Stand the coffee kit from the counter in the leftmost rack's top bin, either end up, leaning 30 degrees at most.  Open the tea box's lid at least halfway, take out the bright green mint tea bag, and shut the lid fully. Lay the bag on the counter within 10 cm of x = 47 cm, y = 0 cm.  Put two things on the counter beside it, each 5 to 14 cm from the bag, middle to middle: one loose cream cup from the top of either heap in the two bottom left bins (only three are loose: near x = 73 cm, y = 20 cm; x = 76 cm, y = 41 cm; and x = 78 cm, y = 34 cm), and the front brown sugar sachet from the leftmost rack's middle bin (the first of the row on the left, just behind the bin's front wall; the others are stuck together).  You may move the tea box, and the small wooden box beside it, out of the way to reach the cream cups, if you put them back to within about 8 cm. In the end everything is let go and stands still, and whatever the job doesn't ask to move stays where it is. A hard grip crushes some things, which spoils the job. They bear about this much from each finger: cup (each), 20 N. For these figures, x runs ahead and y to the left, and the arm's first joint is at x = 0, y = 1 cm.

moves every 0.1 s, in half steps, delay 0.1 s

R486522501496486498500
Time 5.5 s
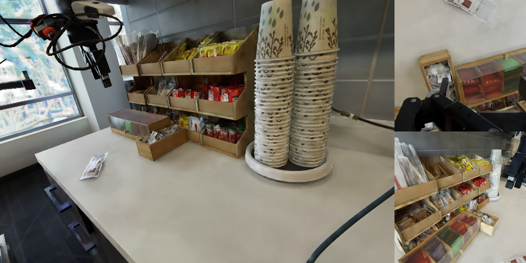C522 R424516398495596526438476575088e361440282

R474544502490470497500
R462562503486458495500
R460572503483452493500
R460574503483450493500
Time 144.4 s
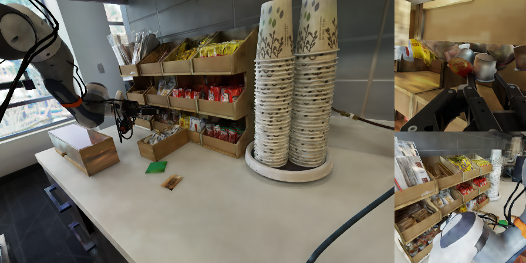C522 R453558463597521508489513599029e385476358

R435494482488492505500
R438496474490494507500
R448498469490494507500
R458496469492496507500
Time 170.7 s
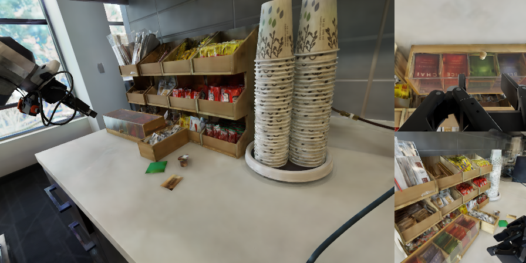C522 R392544425541577549423500564050e366439293

R500500504
R500498504
R502498504
R502498504
hold
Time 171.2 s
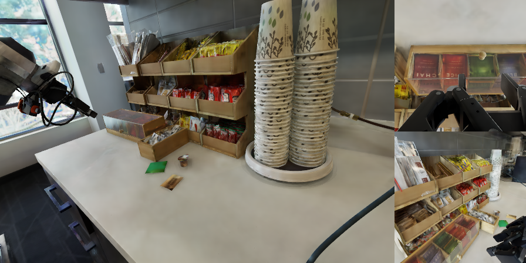C522 R392544425541577549423500564050e366439293

hold
hold
hold
hold
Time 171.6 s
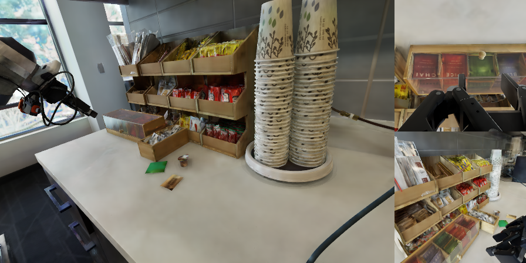C522 R392544425541577549423500564050e366439294

done
